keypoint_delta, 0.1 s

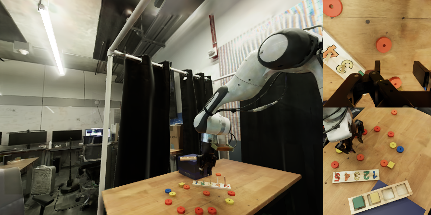R 229 272 767, -19 98 2, -84 -15 -51, 50. Camera 381, 1 -14 99, 100 5 0

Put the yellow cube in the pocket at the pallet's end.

R454516539506497503513505507
